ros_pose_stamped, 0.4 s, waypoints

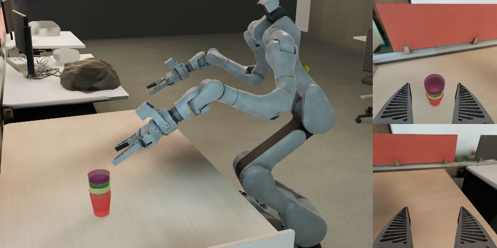R 531 -450 192, 88 6 -47, 7 -100 0, 119. L 687 523 234, 82 -4 -57, -5 -100 -1, 108. Base. Camera 620 1959 865, -11 -93 -34, -99 12 0
right_pose: {position: {x: 0.5311, y: -0.4498, z: 0.1916}, orientation: {x: -0.857, y: -0.028, z: -0.514, w: 0.019}}
right_gripper: {position: 0.1190}
left_pose: {position: {x: 0.6871, y: 0.5233, z: 0.2339}, orientation: {x: 0.886, y: -0.024, z: 0.463, w: 0.008}}
left_gripper: {position: 0.1084}
base: {forward: 0.0000, left: 0.0000, turn_left: 0.000}

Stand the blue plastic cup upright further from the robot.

right_pose: {position: {x: 0.5336, y: -0.4461, z: 0.1916}, orientation: {x: -0.857, y: -0.028, z: -0.514, w: 0.016}}
left_pose: {position: {x: 0.6849, y: 0.5216, z: 0.2319}, orientation: {x: 0.886, y: -0.024, z: 0.462, w: 0.015}}
left_gripper: {position: 0.1101}
base: {forward: -0.0001, left: 0.0000, turn_left: 0.000}
